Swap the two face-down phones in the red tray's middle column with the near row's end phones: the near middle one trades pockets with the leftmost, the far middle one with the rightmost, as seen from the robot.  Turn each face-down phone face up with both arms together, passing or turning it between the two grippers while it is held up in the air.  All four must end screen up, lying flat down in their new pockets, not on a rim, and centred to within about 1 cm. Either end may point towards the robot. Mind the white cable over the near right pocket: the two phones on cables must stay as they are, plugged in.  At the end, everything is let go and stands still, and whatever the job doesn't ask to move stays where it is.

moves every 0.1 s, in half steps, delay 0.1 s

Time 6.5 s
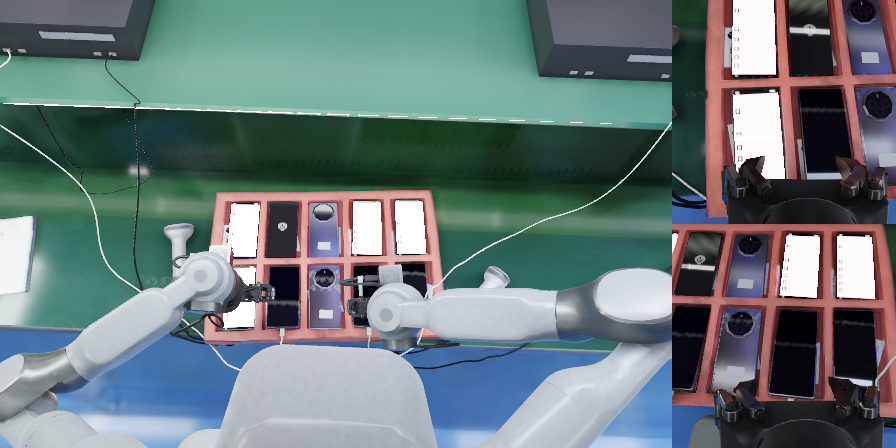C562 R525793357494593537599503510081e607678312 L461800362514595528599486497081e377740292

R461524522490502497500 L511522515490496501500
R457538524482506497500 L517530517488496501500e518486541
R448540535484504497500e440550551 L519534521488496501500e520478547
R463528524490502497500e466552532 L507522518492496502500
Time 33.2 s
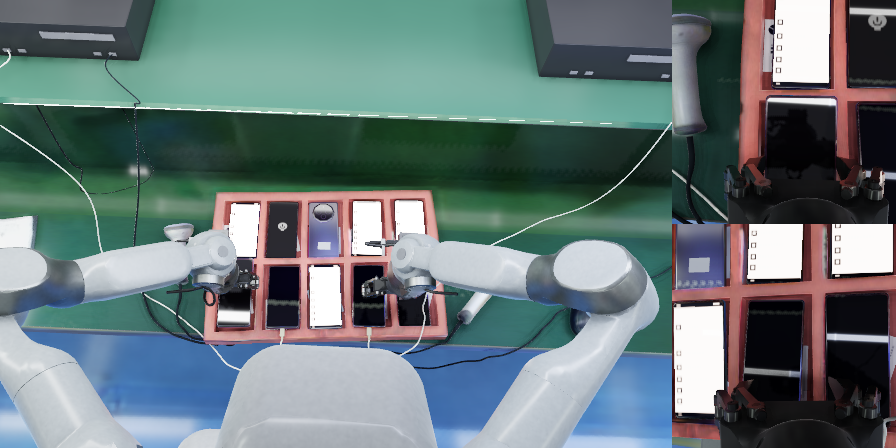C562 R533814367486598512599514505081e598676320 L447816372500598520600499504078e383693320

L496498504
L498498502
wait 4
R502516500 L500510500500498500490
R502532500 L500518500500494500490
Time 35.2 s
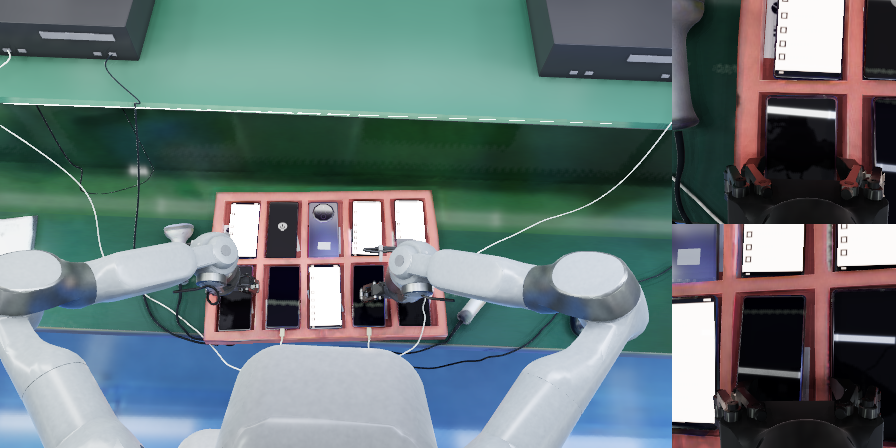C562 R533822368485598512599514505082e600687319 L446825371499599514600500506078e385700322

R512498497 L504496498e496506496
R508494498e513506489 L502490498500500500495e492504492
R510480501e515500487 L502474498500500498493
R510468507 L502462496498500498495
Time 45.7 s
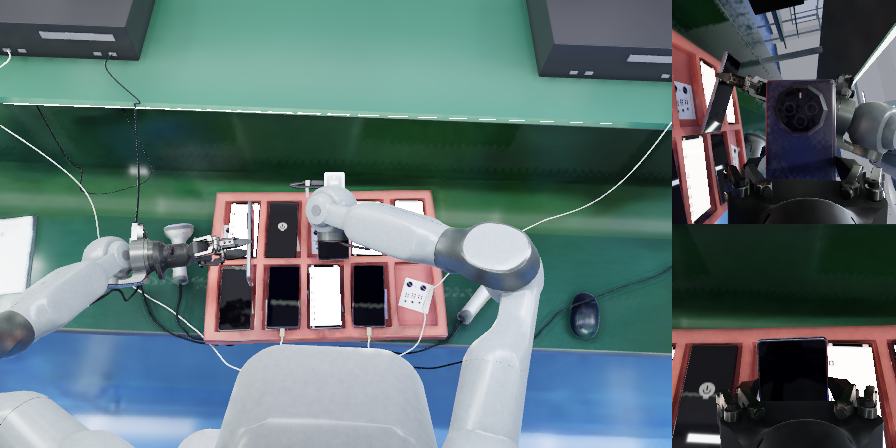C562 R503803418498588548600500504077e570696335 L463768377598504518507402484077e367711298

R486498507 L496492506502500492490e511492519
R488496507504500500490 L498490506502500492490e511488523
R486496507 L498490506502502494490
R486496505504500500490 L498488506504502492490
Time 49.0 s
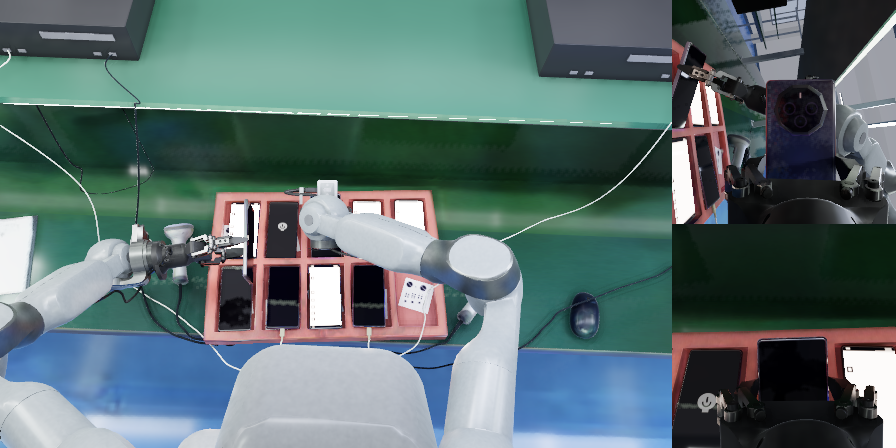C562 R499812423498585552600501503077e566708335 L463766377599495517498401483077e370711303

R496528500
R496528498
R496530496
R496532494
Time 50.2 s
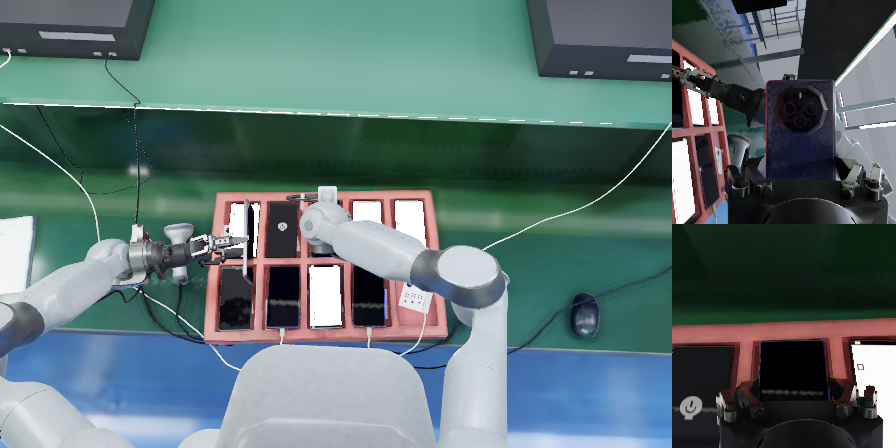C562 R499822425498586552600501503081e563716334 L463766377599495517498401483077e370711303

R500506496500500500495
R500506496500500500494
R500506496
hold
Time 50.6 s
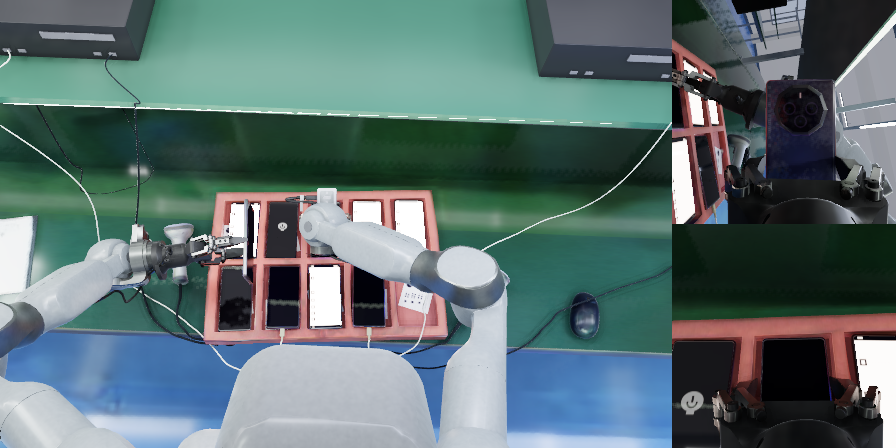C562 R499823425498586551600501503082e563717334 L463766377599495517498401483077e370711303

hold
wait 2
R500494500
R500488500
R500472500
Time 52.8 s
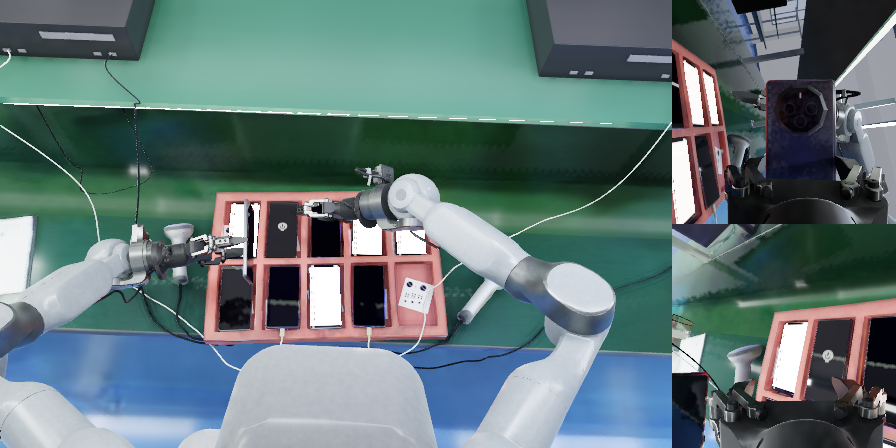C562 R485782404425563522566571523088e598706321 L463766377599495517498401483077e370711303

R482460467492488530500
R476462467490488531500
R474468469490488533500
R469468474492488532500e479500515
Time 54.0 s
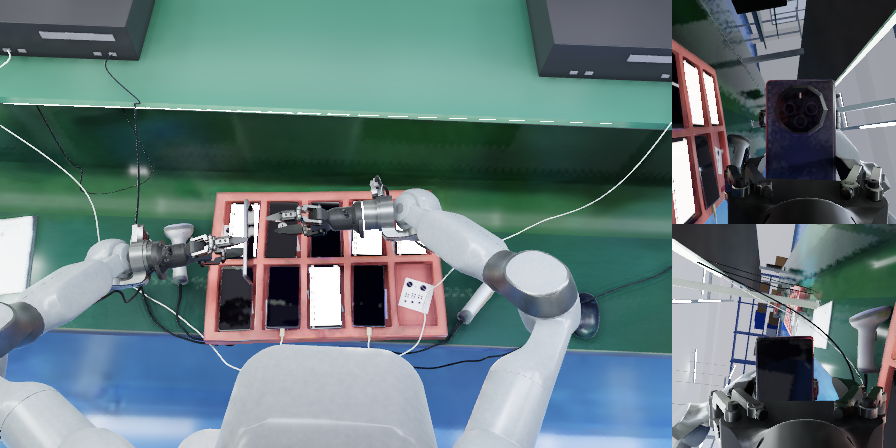C562 R468765389401511495510598518088e587708327 L463766377599495517498401483077e370711303

R486498499498496506500
R490498497498498506500
R490498499498498506500e473486515
R490494499498498506500e467482518
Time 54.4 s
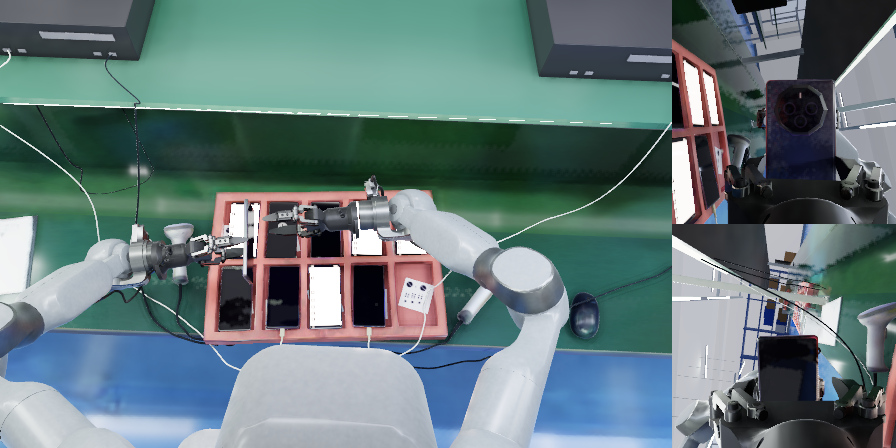C562 R466764389400506493505598517088e583708329 L463766377599495517498401483077e370711303

R490502499500496502500
R494498500
hold
hold
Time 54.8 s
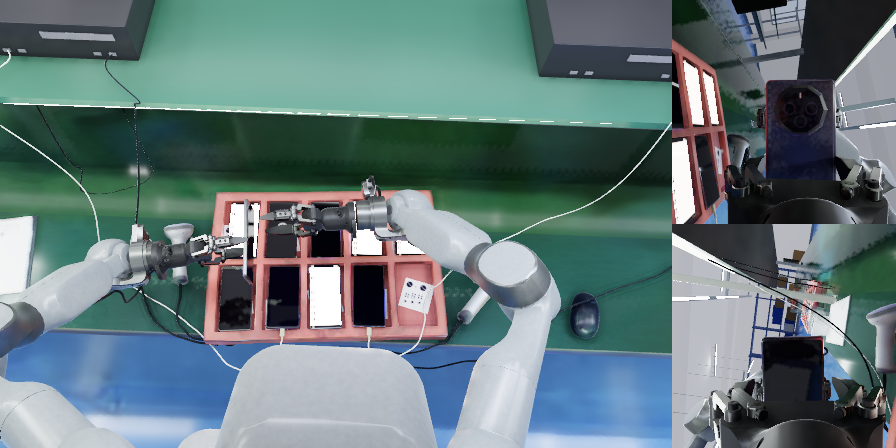C562 R464763388400503491502599517088e579707331 L463766377599495517498401483077e370711303

hold
R490502499
R482502499502498498500
R474500499
R472498499e471484513
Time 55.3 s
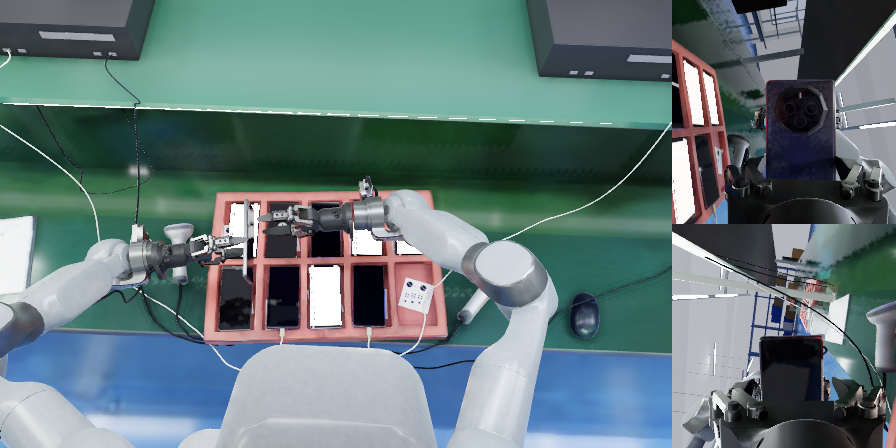C562 R462764388401504490502599517088e577707332 L463766377599495517498401483077e370711303

R472496499e471480513 Le504486510
R474502495 Le505484512
R482498497
R488498501
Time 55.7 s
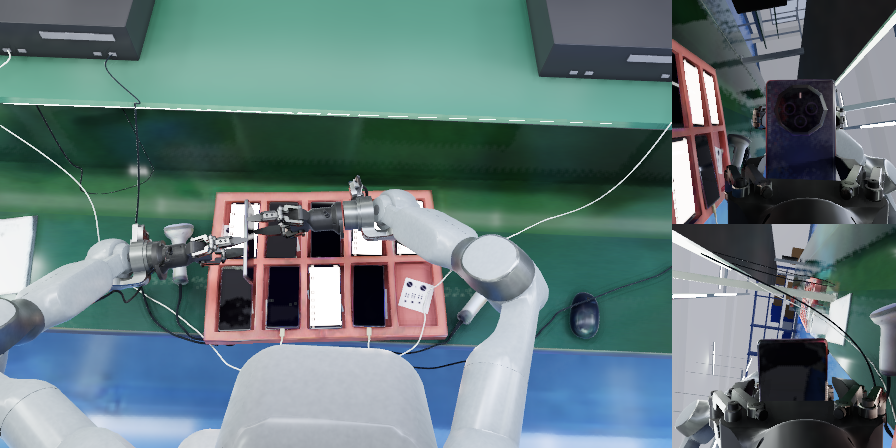C562 R457764388401504490502598517088e573705334 L463766377599495516498401483077e371709304

R494498502502500500460
R496498502502500500460e490492504
R500498502500500500460
R500498502502500500460
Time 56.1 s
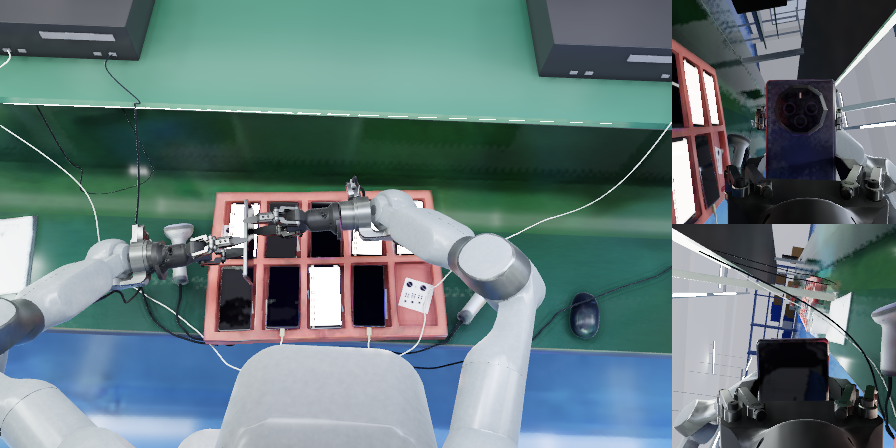C562 R456764387401504490502598517077e572704334 L463766377599495516498401483077e371709304

R500498504502500500460
R500498504500500500460
R500500502 L500500500500500500514
L500500500500500500512
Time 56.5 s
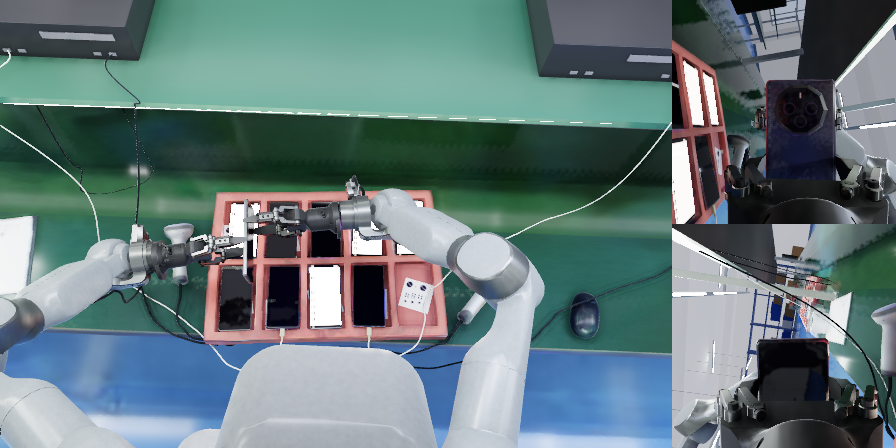C562 R456764388401504490502598518077e571704334 L463766377598495517498401483078e371709305

L500500500500500500511
hold
hold
hold
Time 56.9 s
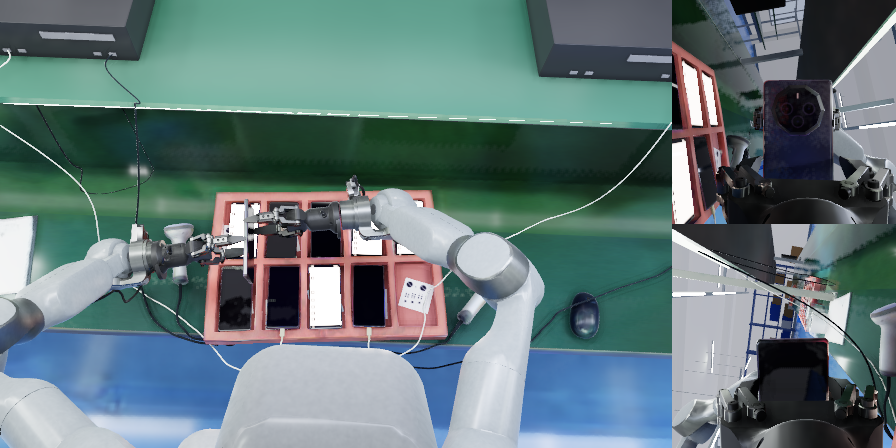C562 R456764388401505490503598518077e572704334 L463766377598495517498401483088e371709304

hold
R508498502 L490502499
R516498501 L480502499
R538502502502502494490 L474504499500500508500
R554502503501502488490 L470504502501500516500
R568502507501504478490 L470498502501500518500
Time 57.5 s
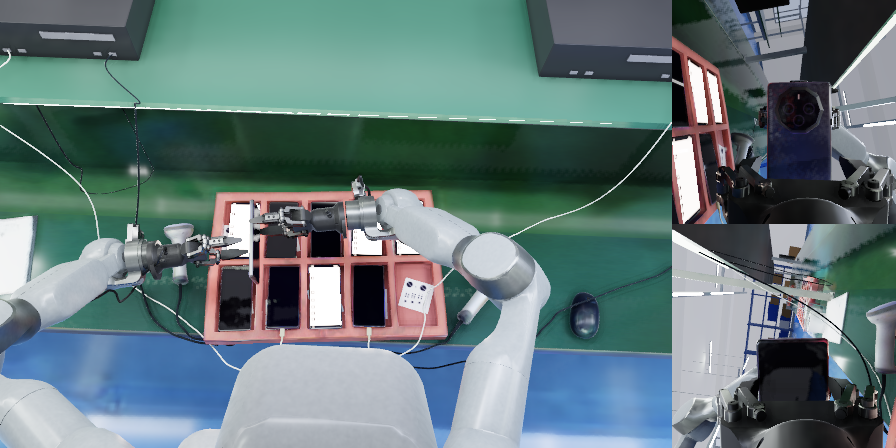C562 R461765388401507490505598518077e574701333 L459766377599498516501401483088e370708304

R575506508500504470490e537418488 L470498500501500520500
R552498505501504480490e518432493 L478500499501498514500e492464494
R550506505501504476490 L480498499501498512500e494462496
R560522501500504468490 L476504495501502518500
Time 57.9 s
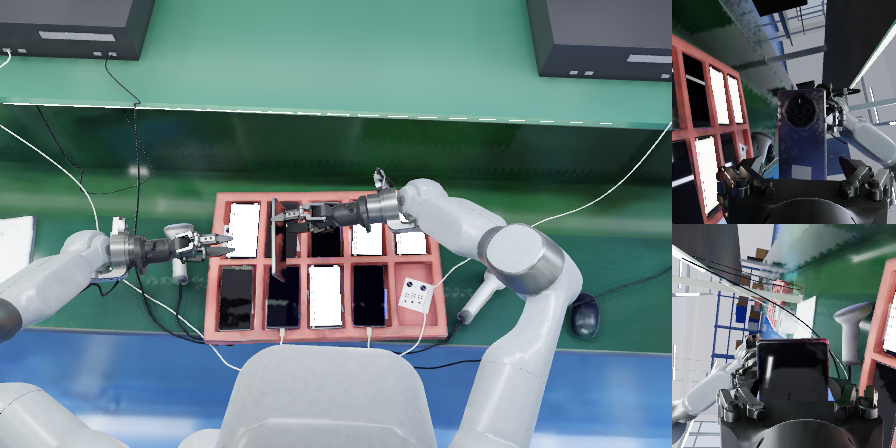C562 R473767389403524493522596518077e580690331 L454766377598510517513402483088e367701301

R548508506501502478490 L480498499501500512500
R546508506501502478490 L478498501501498512500
R558524503500504470490 L476502495501500518500
R546514504501504480490e496452492 L480496501503500512500e498466498
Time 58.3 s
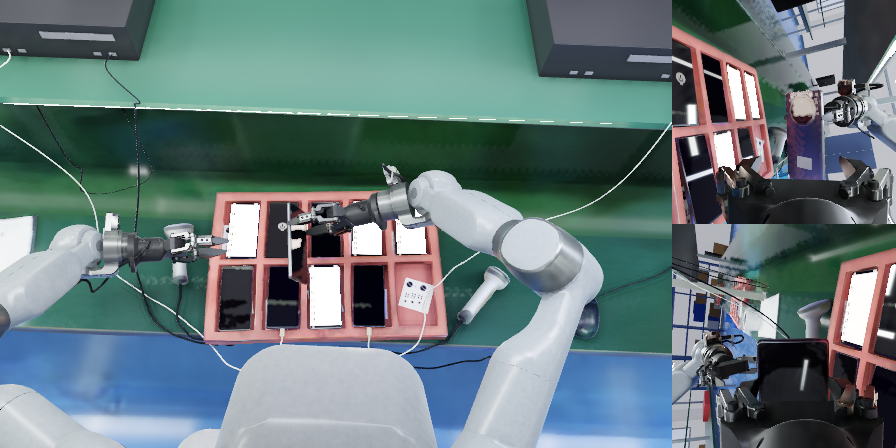C562 R483771390409542495541590517077e583681329 L450767376596521516524404483088e365697299

R544514504501504478490e488452495 L486496501500500508500e502466506
R554532501500502468490 L484506497499500512500
R540518500501502478490 L486500499500500508500
R540520502501502478490 L492498498
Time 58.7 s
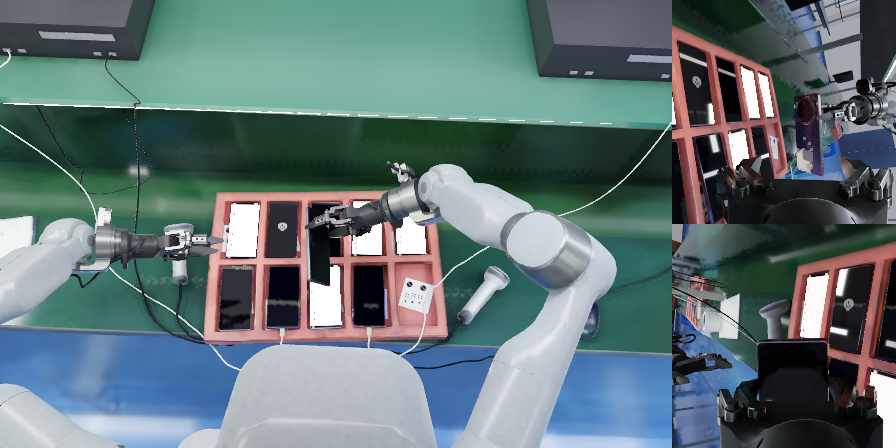C562 R494776391418557498556581516077e582672328 L447767377595528516531406483088e365691298

R552534501500504470490 Le509478512
R540524502501502478490 Le511474515
R538522500501502478490
R552538501498504470490e474470499
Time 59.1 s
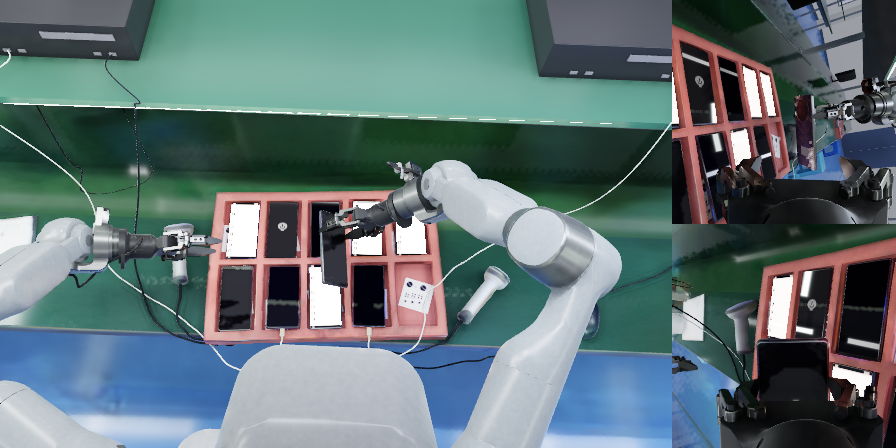C562 R503782392429570500569571514077e581667327 L446767376594529516531407483088e366689299

R538526500499502476490e476476501
R538528498501500476490 Le515474519
R550538497500502470490 Le517468523
R540530498501502476490
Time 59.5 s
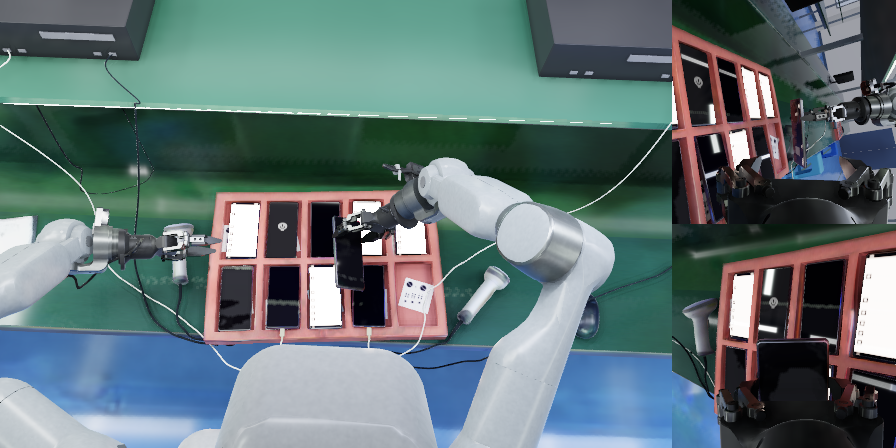C562 R512789392443582502582556512077e576662327 L446767376595528516531406483088e366687300

R538528496501502476490
R550538497500504470490e494498500
R538530496499502478490e508506500 Le517476519
R530526495499502480490 Le519472523
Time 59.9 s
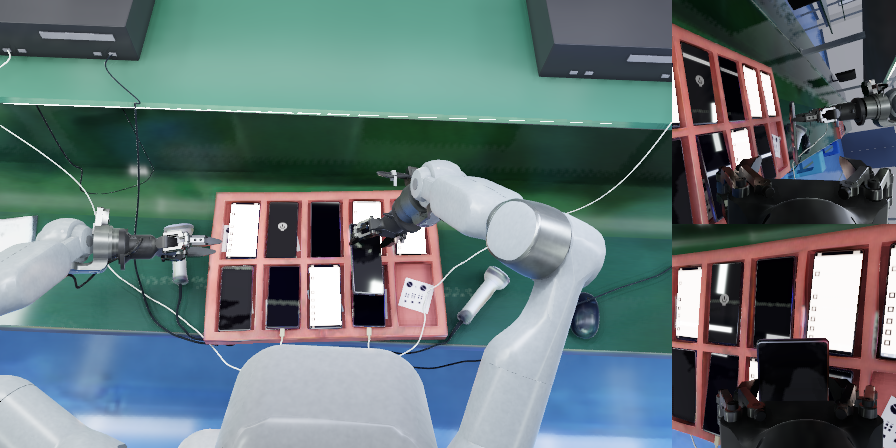C562 R522795392460592503591540510077e573660327 L446767376594528516531407483088e367685302

R550538493500504470490
R536528494501502476490e504510502
R536528492499502476490e520520503
R546534492501504472490 Le517478519
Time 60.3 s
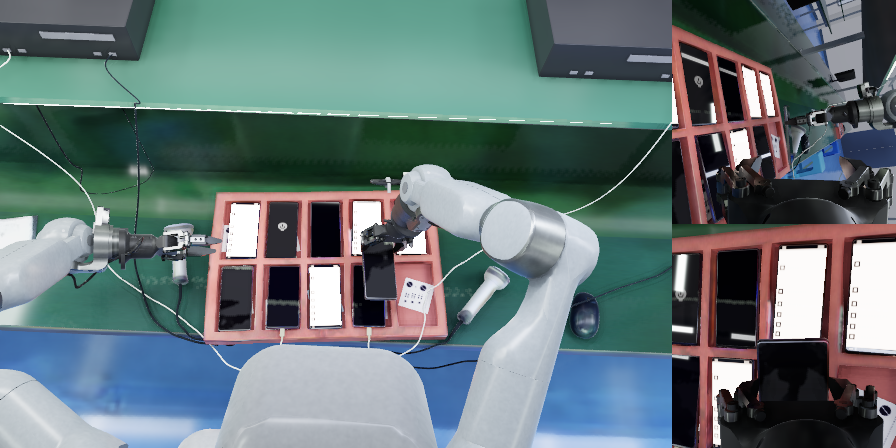C562 R531801391477597504597523508077e572662328 L446767376594529516531407483088e369683304

R530526493499502480490 Le519476521
R529524487499502484490e524528503
R546530490501504480490e522530503
R551534483499504480490
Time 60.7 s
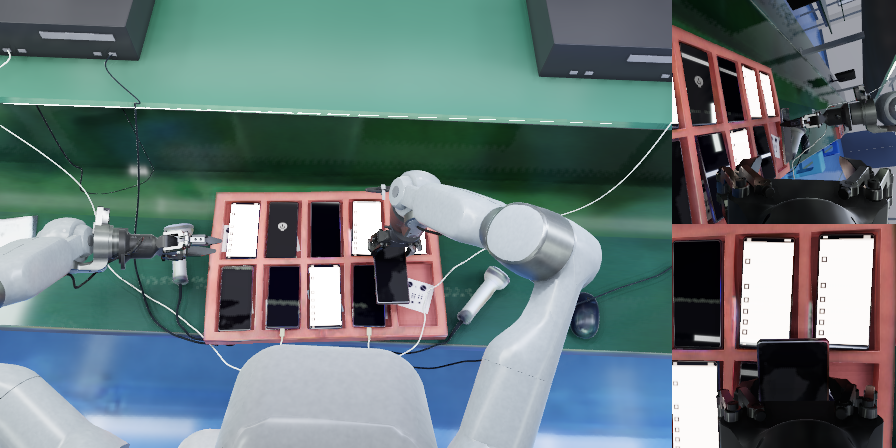C562 R539807390493600505600506506077e575666329 L446767376594529516531407483088e371680306

R539528484498500490490 Le515484515
R535518486e536522492 Le517482517
R537516488e545522488
R527512487
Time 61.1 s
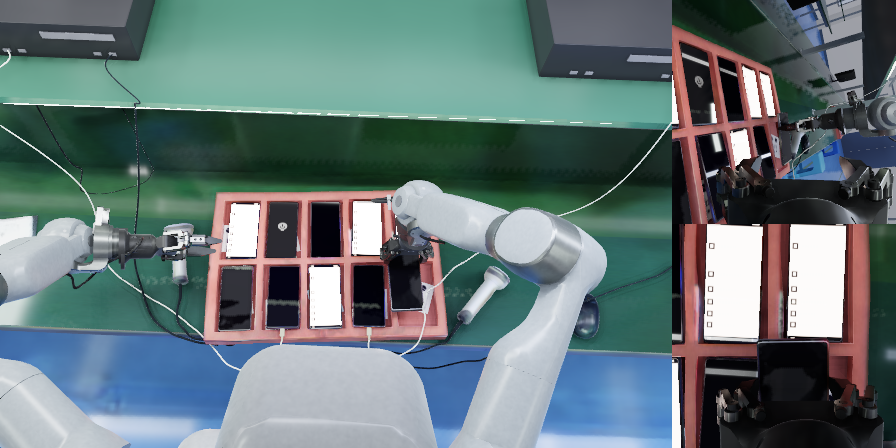C562 R547812388500600505600500505077e579670329 L446767376594529516531407483088e373679308

R519510489
R516506493
R516506495e522512493 Le513488511
R516506495e524514493 Le513486511
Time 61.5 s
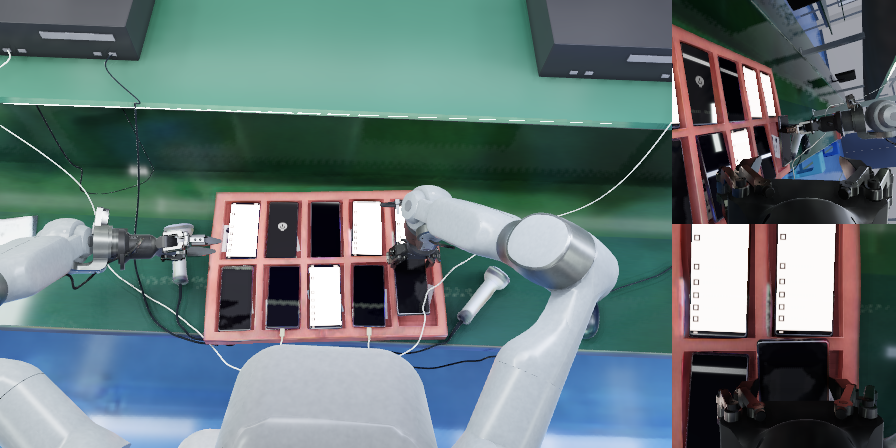C562 R551813386500600505600500505077e583672327 L446767376594528516531407483088e373678308

R510506494
R510504494
R510504496
R510504496
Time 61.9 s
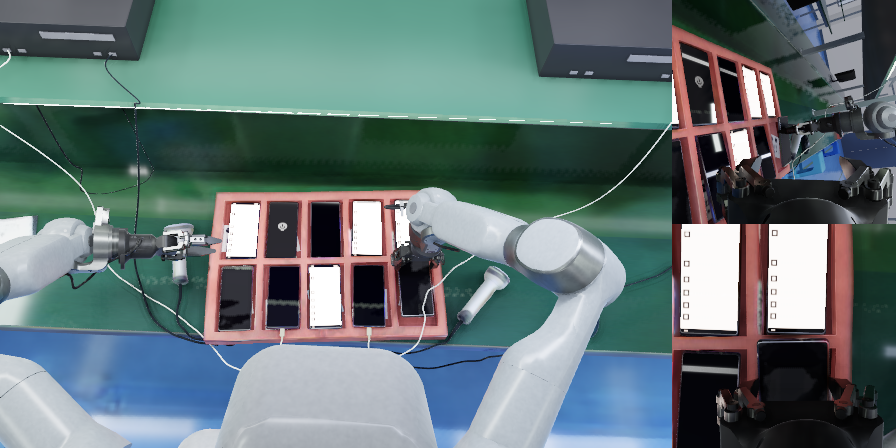C562 R553814386500600505600500505077e586674326 L446767376594529516531407483088e374677309

R506502496
R504500498
hold
hold
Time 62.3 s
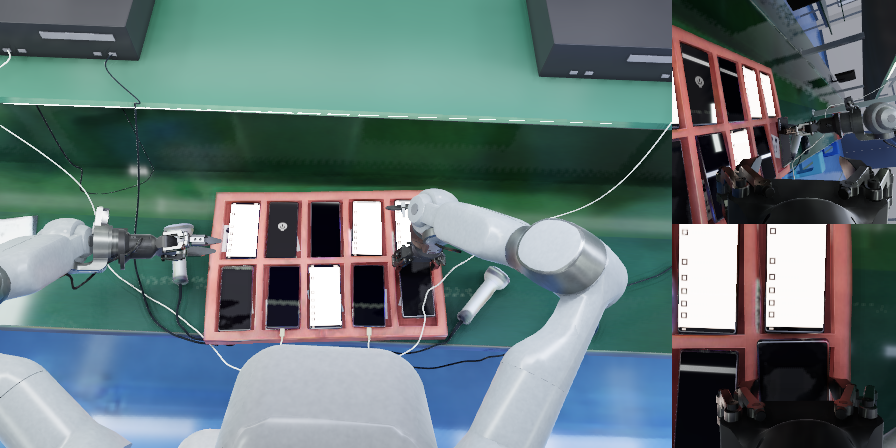C562 R553815385499600504600500505077e587674326 L446767376594529516531407483088e375677310

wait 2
R504506494
R503510488
R503514484502502500490
R503516482
R503518486
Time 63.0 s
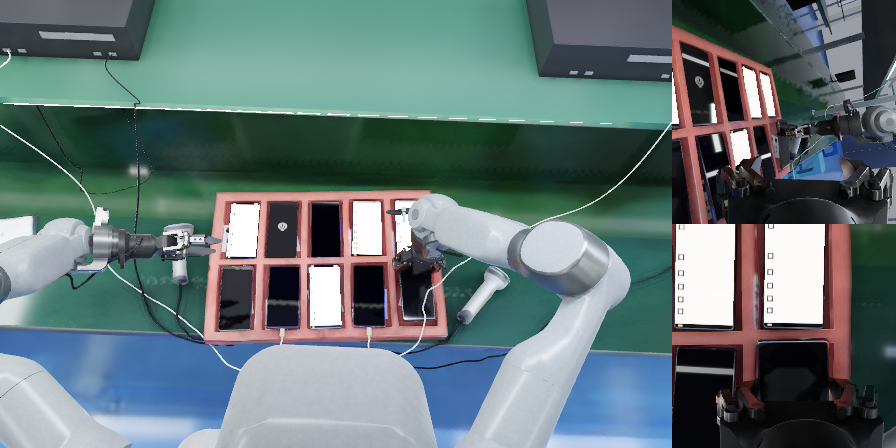C562 R554816383500600505600500505077e588674326 L446767376594529516531407483088e375677310

R502520492
R500518494e510520499
R500516492e512518497
R498516494496502502490
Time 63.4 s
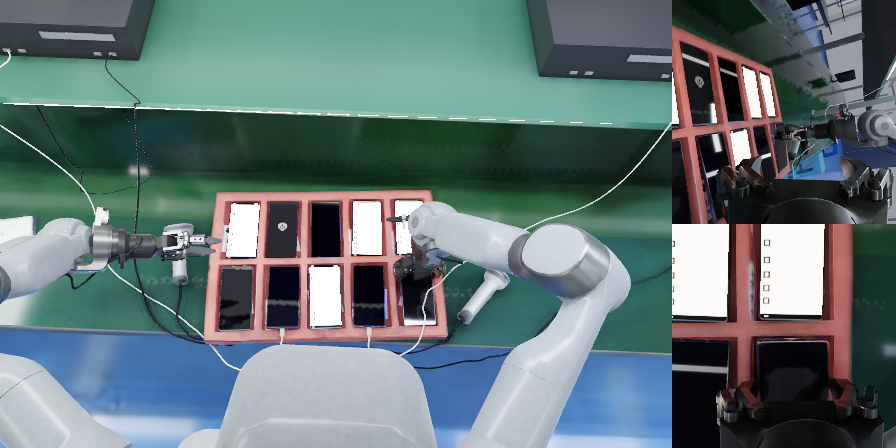C562 R555820381500600505600500505077e589677326 L446767376594529516531407483088e375677310

R498518496494500500490
R498520498492500498490
R496522498492500500490
R496516498494500500490
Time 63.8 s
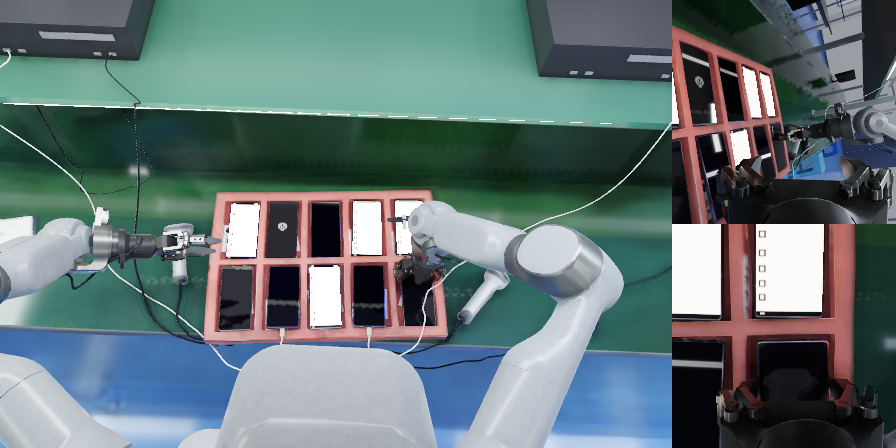C562 R555823381500600501600500504077e588680327 L446767376594529516531407483088e375677310

R496510498494500500490
R494504498496498500514
R496502498
R496502498
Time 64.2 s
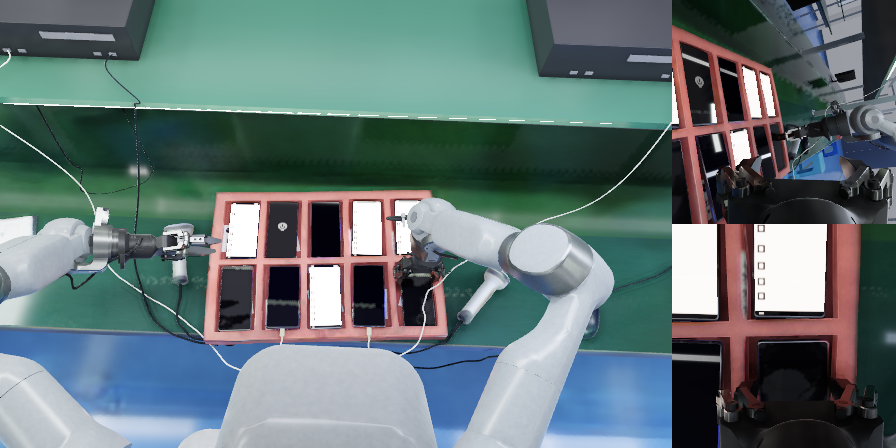C562 R555824381500600498600500504081e586682328 L446767376594529516531407483088e375677310

R498502498500500500496
R500502500500500500494
R500502500500500500495
hold
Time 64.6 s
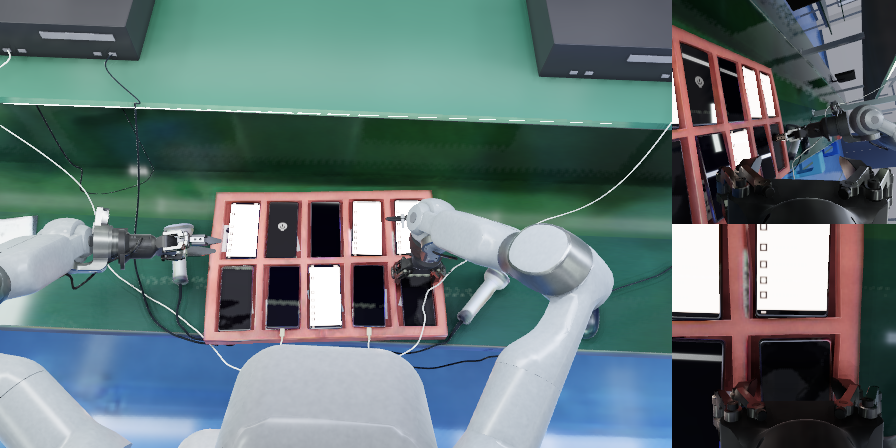C562 R555825381500600498600500504082e586682328 L446767376594529516531407483088e375677310

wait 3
R498494500
R498488500
R498470500
R500458500
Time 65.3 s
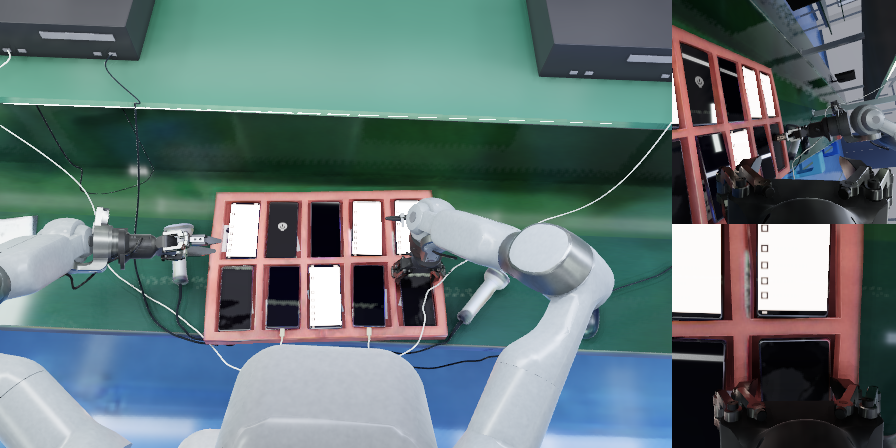C562 R554823381500600498600500504082e586681328 L446767376594529516531407483088e375677310

R493456516506500500500e515478487
R486458533510500499500e512484491
R470452548516500503500
R463444558520500503500
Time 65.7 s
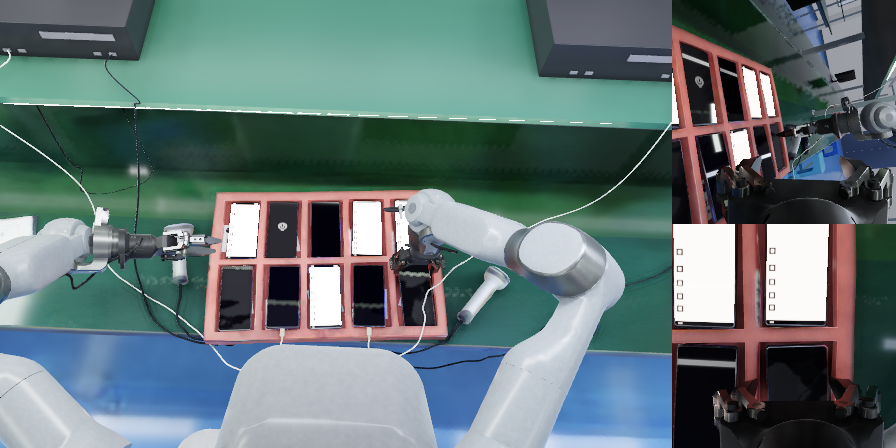C562 R552815385500600503600500504082e588677326 L446767376594529516531407483088e375677310

R463434556522500501500
R463430552520500501500
R475456527512498501500
R491482510e508500496
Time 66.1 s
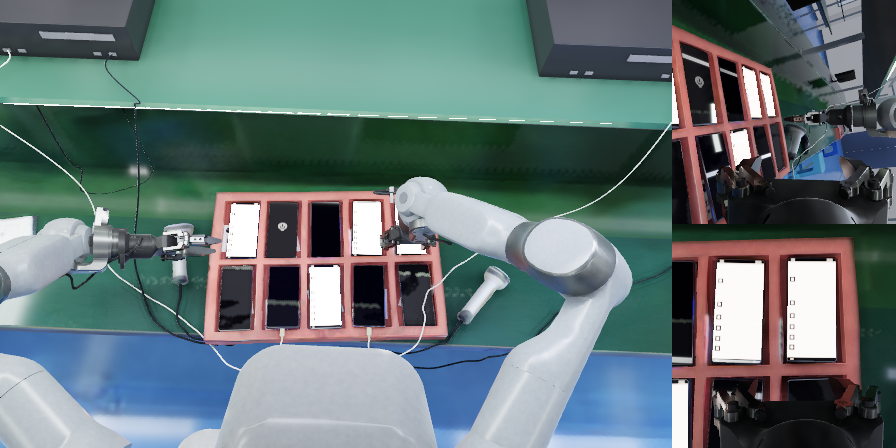C562 R546803395499599517600500504082e588671325 L446767376594529516531407483088e375677310

Re508508498
hold
R502502496
hold
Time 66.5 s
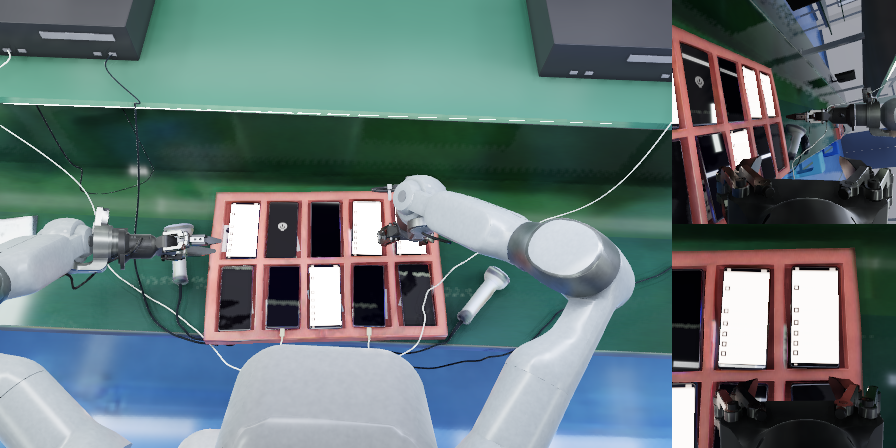C562 R545802396499598518600500505082e588671324 L446767376594529516531407483088e375677310

hold
hold
hold
hold
